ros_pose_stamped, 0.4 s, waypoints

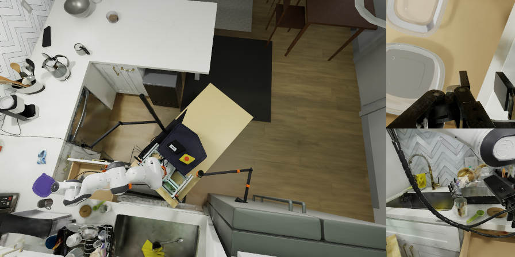R 537 -349 56, 8 13 -99, 60 79 15, 32. Camera -145 292 1781, -21 -19 -96, -68 74 0
pose: {position: {x: 0.5367, y: -0.3489, z: 0.0556}, orientation: {x: 0.316, y: 0.946, z: 0.072, w: 0.019}}
gripper: {position: 0.0317}

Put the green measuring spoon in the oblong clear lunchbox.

pose: {position: {x: 0.5285, y: -0.2175, z: 0.0596}, orientation: {x: 0.113, y: 0.983, z: 0.021, w: -0.140}}
gripper: {position: 0.0318}
